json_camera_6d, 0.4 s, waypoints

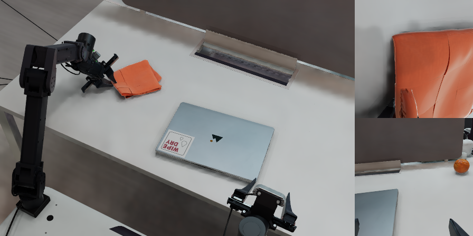R 234 182 1177, 43 -66 62, 90 39 -21, 88. L -227 -125 1667, 51 36 78, 72 -68 -16, 12. Camera 1157, 0 -68 -74
{"right": {"position": [0.234, 0.182, 1.177], "rotation": [0.097, -0.644, -0.759, 0.898, 0.385, -0.211], "gripper": 0.088}, "left": {"position": [-0.227, -0.125, 1.667], "rotation": [-0.478, -0.640, 0.601, 0.716, -0.680, -0.155], "gripper": 0.012}}

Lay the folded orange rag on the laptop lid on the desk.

{"right": {"position": [0.234, 0.182, 1.177], "rotation": [0.097, -0.644, -0.759, 0.898, 0.385, -0.212], "gripper": 0.088}, "left": {"position": [-0.151, -0.194, 1.540], "rotation": [-0.481, -0.633, 0.606, 0.571, -0.751, -0.331], "gripper": 0.000}}
